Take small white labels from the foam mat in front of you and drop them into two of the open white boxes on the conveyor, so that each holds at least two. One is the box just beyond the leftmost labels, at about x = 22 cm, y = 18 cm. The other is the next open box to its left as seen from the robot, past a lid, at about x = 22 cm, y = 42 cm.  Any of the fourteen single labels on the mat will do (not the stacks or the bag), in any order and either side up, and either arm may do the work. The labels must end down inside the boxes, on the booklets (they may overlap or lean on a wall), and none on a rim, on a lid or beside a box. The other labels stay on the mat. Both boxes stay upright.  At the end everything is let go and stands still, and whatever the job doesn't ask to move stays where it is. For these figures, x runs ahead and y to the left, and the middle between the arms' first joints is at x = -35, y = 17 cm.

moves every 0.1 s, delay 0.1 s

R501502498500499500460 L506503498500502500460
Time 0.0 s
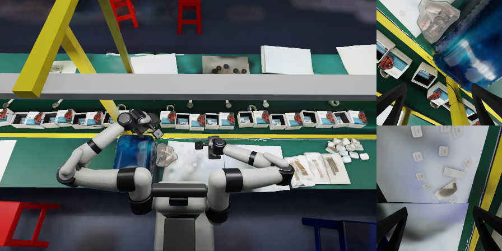C564 R534790354499600502500498600089e590704300 L445749368498600501428499430089e387695297

R504503499501498500460 L512505497500504500460
R507509494500493500460 L530514492500509500460
R511515490500491499479e500488491 L545523487499514499479e508513522
R513521489499490499494e499489492 L554532483498517498495e512518528
R513518496501489499500 L553528490502517498500
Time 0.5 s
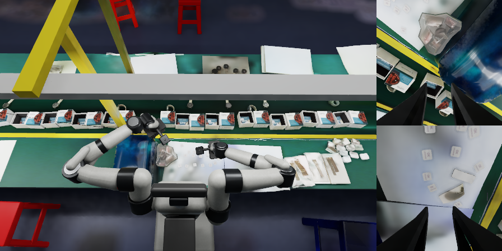C564 R535796348499600499489501599033e590702298 L456758363497600498420496441033e390700303

R510517501503488499500 L552532492502518498500
R510522495501488500500 L551542486499519498500
R509524496500488500500 L544548486498518498500e522524528
R509526495500489499500 L538550488499517499500e524517525
R505525496500489500500 L531545496502516498500
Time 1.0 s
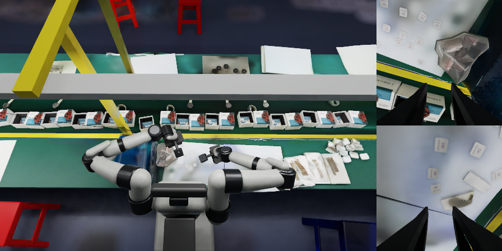C564 R540806347500600500467500594033e590703297 L478779357497600498405497468033e398714317

R500523497500489501500e497507509 L528542498502516497500
R500519499500491500500e496505509 L520540494499512498500
R500513501501493500500 L515535492498510499500e514514510
R499504508502495500500 L511519497500506498500e510503508
R500503504 L507508500501504499500
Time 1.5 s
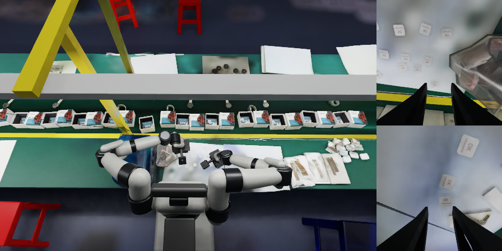C564 R541816344500600498453502588033e589706299 L486799355498600499401498489033e405723324

R500501504 L506501503
R500500503 L505500501
R500500503 L504499501
R500499503 L504499501
R500500503 L504499500
R500500503 L504499500
R500499502 L503499500
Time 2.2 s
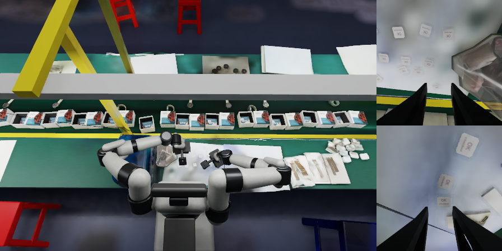C564 R541817344500600499452501588033e589707300 L487801356498600500400498491033e407724325

R500499502 L502499500
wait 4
L504505502500501500500
L507510503500503500500
R499500502 L511523503499508500500
R498501503 L513535502499511499500
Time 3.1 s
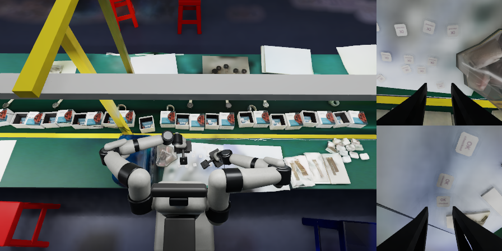C564 R541817345500600499452501588033e589707300 L489803358499600501400499495033e409725326

R498501503501500501500 L510536500499510499500
R499501501 L507532497498509500500
R500501500 L504521498499505500500
R500502500 L502512497499503500500
L501505496
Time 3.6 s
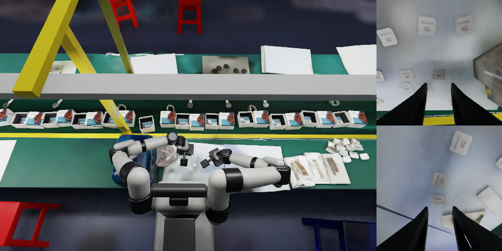C564 R541817346500600500452500588033e589707301 L493816359499600501400499509033e415733329

R499501499 L500503498
R499501498 L499503498
L499503498
L499503498
L499503497
L499502498
hold
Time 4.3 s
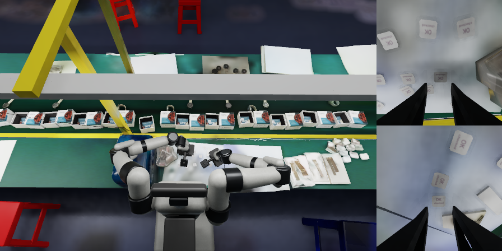C564 R541817346500600500452500588033e589707301 L493817359499600500401499511033e416734329

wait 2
R500504499 L499505500
R500507499 L499508500
R500508499 L499509499500501500500
R501507500 L501507498
R501506500 L501505499500501500500
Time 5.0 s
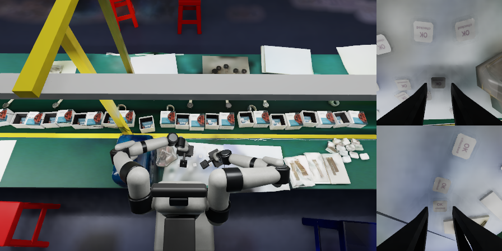C564 R540819345499600499452500588033e589709301 L492820358499600500401499511033e416735329

R501505501 L501505500
R502506502 L502505500
R502506502 L502505499
R501505501 L502503499
R501502501 L502503499
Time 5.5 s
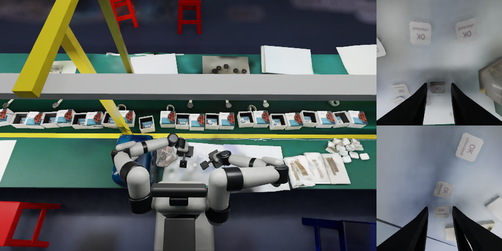C564 R540822345499600499452500588033e589710302 L492822359499600500401499512033e417736329

R501502502 L502503499
R501501502 L502503499
R501501502 L502503499
R501502502 L502503499
R501502501 L501503498
R501502501 L502503499
R501501502 L502503499
R501501502 L502502499
R501501502 L502501499
R501501502500500499495 L501501499499500499495
R501501502500500499495 L501502499499500499495
R501502501500500499494 L501501499500500500494
R502501501500500499494 L501501499500499500494
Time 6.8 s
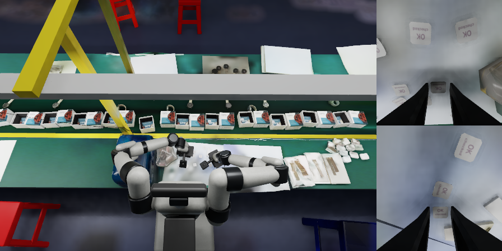C564 R540822345499600499452500587028e589711302 L492822359499600500401499513029e417736329

R502501501500500499494 L501501499499499500494
R502501501500500499494 L501502499499499500494
R502501501500500499494 L501501499500500500494
R502501501500500499494 L501501499500500500494
R502501500500500499494 L501501498500500499494
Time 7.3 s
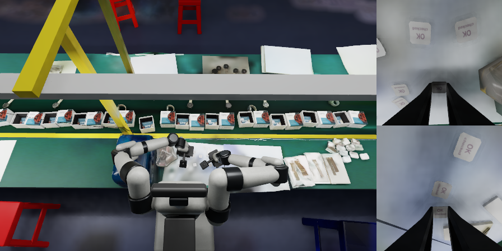C564 R540822346499600499451500587020e588711302 L492822359499600500401499513020e417736329

R502501500500500499495 L501501498500500499495
R502501501500500499495 L502501498500500499495
R502501501500500499507 L501501498499499500507
L501501498
R502501501 L501502499
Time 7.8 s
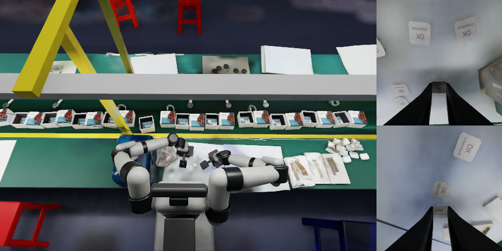C564 R540822346499600499451500587019e588710302 L492822359499600500401499513019e417736329

R502501501 L501502499
R502501501 L501502499
R502501501 L501501499
R502501501 L501501499
R502501501 L501501499
R502494502501501500500 L501495500500498500500
R502487503 L501488501500496500500
R500468512502501500500 L499468508501490500500
R499453523503502500500 L495451518502485501500
R497451542504503501500 L489448539504482501500
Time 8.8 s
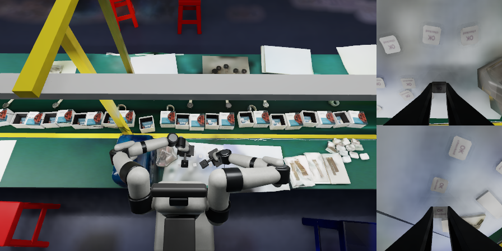C564 R539816347499600500452499588019e589708302 L493816358500600499400500503019e416734329

R496457554504503501500 L485454551504481501500
R494470558503502501500 L480469556503481502500
R490479560502501502500 L478478560502481502500
R485486561502501502500 L470485556502481501500
R481490560502502502500 L465486550502481500500
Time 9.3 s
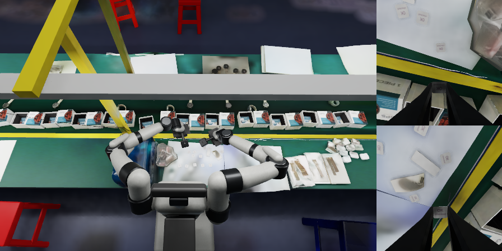C564 R538799377498600508458492590019e585706309 L485799385498600504405500470019e414726331

R471493556502501502500 L454491542502481500500e494486499
R464496552501501502500 L445494537502480501500e490485496
R453498546502500502500 L439495530503480501500
R446498541503500502500 L437496525503480500500
R438502530502501502500 L435500520502481500500
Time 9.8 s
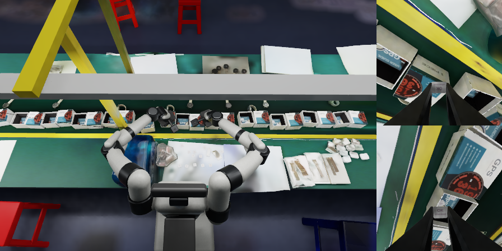C564 R524795406496599514462486591019e572716326 L460796404496600507420501440019e411722330

R435504524502502502500 L434504517501480500500
R437508519502501502500 L440509514501481500500
R442511517502501502500 L445511514502483500500
R457515513 L459513511501487500500
R467517508501501501500 L469515509501489500500
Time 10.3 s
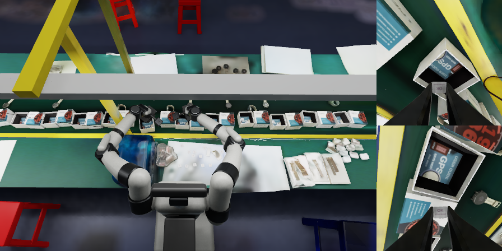C564 R496799418494598518465481592019e551725338 L430800412494600508442503419019e406721326

R481513505 L485511506501493500500
R492509502 L498507504501497500500
R498502503 L503501503
R500499502 L502498503
R498498501 L500497502
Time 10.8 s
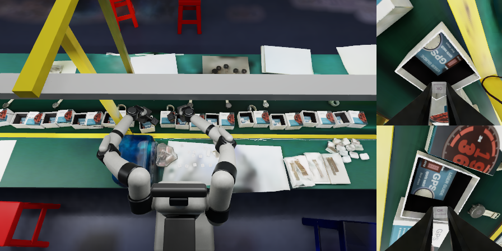C564 R490805420494598518467481592019e542729340 L424805413493599508449503414019e406724327

R499498501 L500497502
R499498501 L499497502
R499498501 L500497502
R499498501 L500497502
L499498501
L500498501
hold
R499503501 L501503501
R498508501 L501508501
R498517502 L501517501
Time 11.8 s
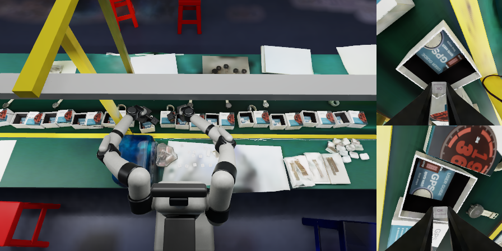C564 R489805420494598519466480592019e541729340 L424805414492599509450504414019e407725327

R499526501 L501526499
R500528499 L502527498
R499524498 L503524499
R498515499 L503515500
R498509499 L503509499
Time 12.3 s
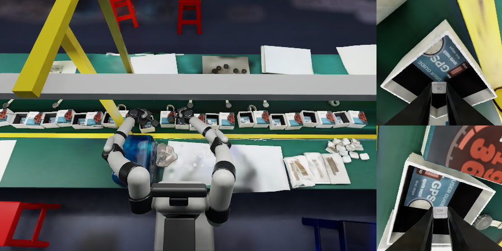C564 R489815421494598519466480592019e537733340 L423814415492599509450504413019e410729329

R499504500500500501514 L502505499499500499514
R500503499500501501514 L501503499499500499514
R502503499500501500509 L501503498500501500509
R502503499 L501503498
R502503499 L501502499
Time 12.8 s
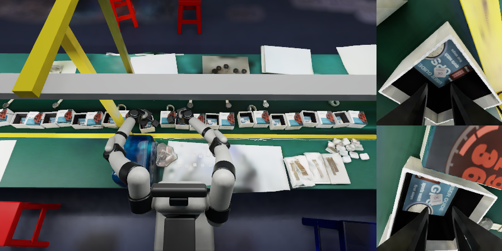C564 R488816421493598519466480592032e536734340 L424815415493599509450504413032e411730329

R502503499 L500502498
R502502499 L500502498
R502501499 L500502499
hold
hold
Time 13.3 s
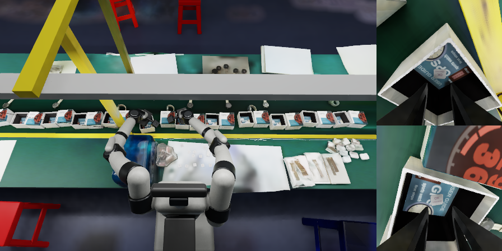C564 R488816421493598519466480592032e536734340 L424816415493599509450504413032e411730329

hold
R500497500499499500500 L501496499
R500493499499498500500 L501492499499501500500
R500479498499493499500 L499478498499504500500
R500467497499489498500 L498464498499506500500
R506451498500485498500 L503450498500509500500
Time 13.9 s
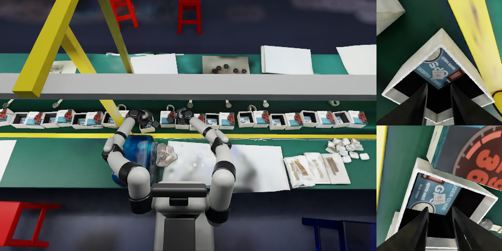C564 R488813420493598517461481590032e539732339 L425812413494600508446503416032e409728328

R511445496500482498500 L510445495499510500500
R535461490499482496500 L532461489499511501500
R555478484499482496500 L549478485499512501500
R567494478498482496500 L562492481497513499500
R568501477498482495500 L561496483498512499500
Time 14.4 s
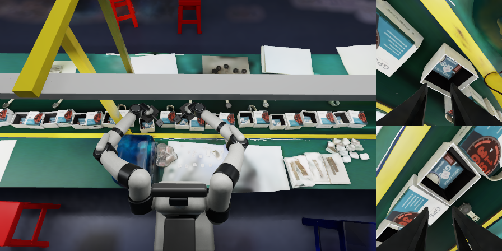C564 R500794414491599513433484572032e556720336 L440795408495600507430502429032e405719326

R557502469498482496500 L560496481499512500500
R547498463499481497500 L560497475499513500500
R537500455499481497500 L552500466499513500500
R534503450500481496500 L545502459499512500500
R526504446500481496500 L534504452498512501500
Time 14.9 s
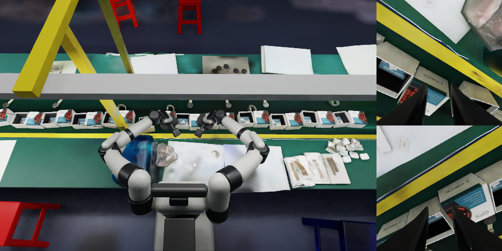C564 R523797393493600507412490546032e574712324 L470796393499600505416502446032e408720328

R520504445499481497500 L524505448498512501500
R514504445499480497500 L512506445499511501500
R512506444499481497500 L508507444500511501500
R510510444499481497500 L506512444499511500500
R510514446499481497500 L506516446499511500500
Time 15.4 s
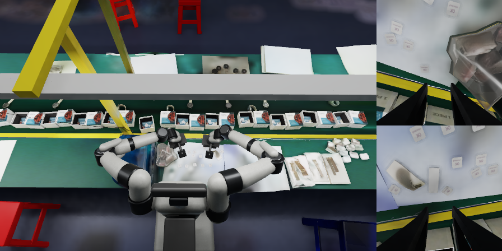C564 R530802363496600502401495513032e583704311 L481801363499600502405499468032e405720323

R509521453499482497500 L504524453499510500500
R507527459499483497500 L504530457498510500500
R504529472499486498500 L503530473499507500500
R502529479497489499500 L503528484499506499500
R501519491498493499500 L503520495500504499500
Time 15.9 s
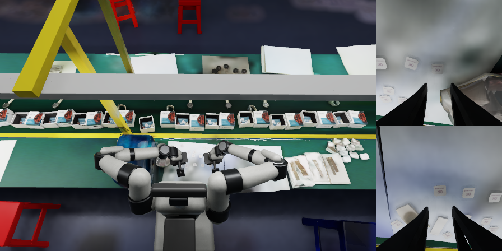C564 R533814344500600501401500485032e586706306 L483814342499600500401499485032e403725320

R500511497499496499500 L501512499
R500504499 L502504499
R501503498
R501501499
R501501499
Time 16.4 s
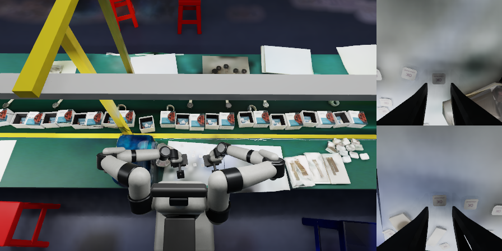C564 R533817343500600500402500481032e585709308 L483818342499600500401499487032e404727320

R501501498
R502501499
R502501499
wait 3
R500504499500499500500 L499504500
R500507499 L499507500
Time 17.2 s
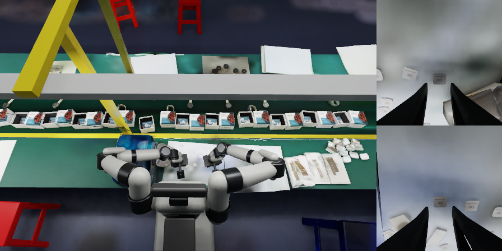C564 R533818343500600500402500480032e585709308 L483818342499600500401499487032e404728320

R500508498500499500500 L500508500
R500506499 L501506500
R499506501 L501505500
R499506501 L500506499
R499506501 L500506499
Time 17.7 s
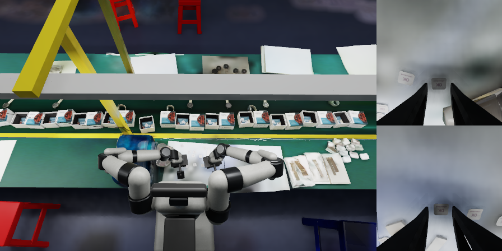C564 R534821342501600499403501478032e585711309 L483821342499600500401499487032e405729321

R499504502 L501504499
R500502503 L501502500
R500501503
R500501503
R500501503
R500501503
R500501503501500500495 L500502500500500500495
R500501503501500500495 L500502500500500500495
R500501503501500500494 L501502500500500500494
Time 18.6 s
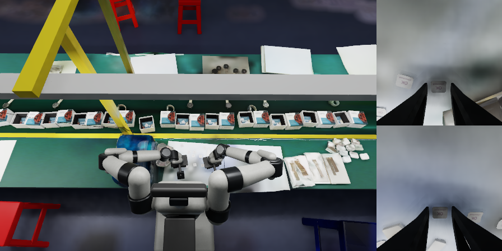C564 R533822341501600499403500477029e585711309 L483822342499600500401499487031e405730321

R501501503501501500494 L500501500499500500494
R501501503501501500494 L500501500500500500494
R501501502501501500494 L500501499500500500494
R501501502501501500494 L500501499499500500494
R501501502501501500494 L500501499499500500494
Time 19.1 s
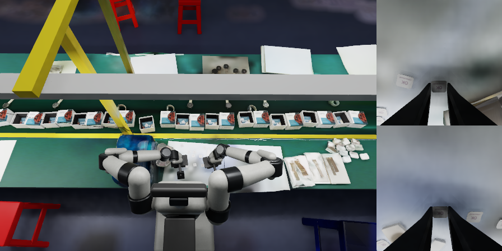C564 R533822342500600500403500477020e585712309 L483822342499600500401499487021e405730321

R501501502500501500494 L500501500500499500494
R501501502500501500495 L500501500500499500495
R501501502500501500495 L500501499499500500495
R501501501500501500507 L500501499499500500507
hold
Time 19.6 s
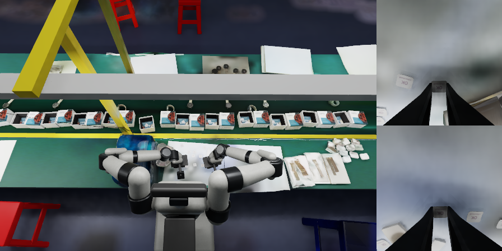C564 R533822342500600500403500477019e585711309 L483822342499600500401499487019e405730321

R501501501
R501501501
R501501502
R501501501
R501501502
R501501502
R501495502501503500500 L500494501500498500500
R500488503501504500500 L500487502500497500500
R498469514502509501500 L498468511501493500500
R498453524504512501500 L494453523502490501500
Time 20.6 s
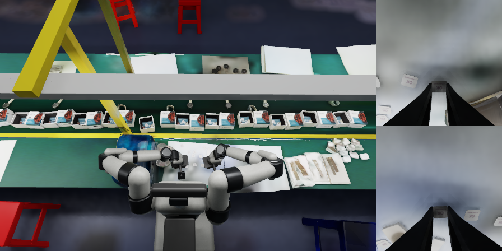C564 R532820341499600499402499480019e585710309 L484819341500600499401500485019e405729321

R498450546506514501500 L491451545503488502500
R497457556506516501500 L489459554503488502500
R496469562505516501500 L486472561503488502500
R492478562505515502500 L487480562502488502500
R489484565505514502500 L485486562501488501500
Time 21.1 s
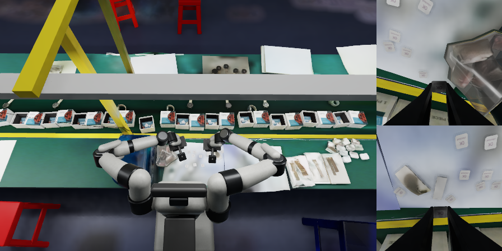C564 R531801364498600506400498506019e583704311 L480800366498600503407499464019e404720323

R486487564504514502500 L484488561501489500500
R478489563504515502500 L473490557501489501500
R471493557503515503500 L466492552501489501500
R460497550503514503500 L455494544502488501500
R453498546503514503500 L448497537502488501500
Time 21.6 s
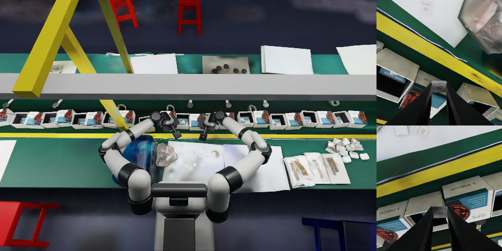C564 R524796398499599515406494532019e572711325 L466796395496600505416500445019e409721328

R442500535503513504500 L442501528501489501500
R437503527503514503500 L436503524501487501500
R439509520502513503500 L438509518501488500500
R443512519503512503500 L443512516501489500500
R459515514502510502500 L457516512501492501500
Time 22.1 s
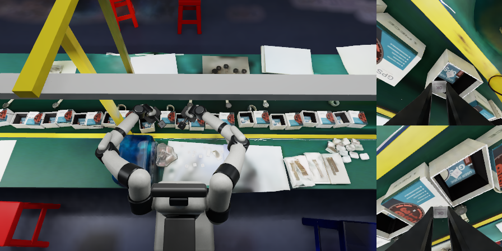C564 R497798415499598522417487554019e554721337 L438797409494600507429501429019e406720327

R468517509501507501500 L470518509501493500500
R483513505501505501500 L489514504501497499500
R492508503501504501500 L498508503501499499500
R498502502 L501502502
R500499502 L501499502
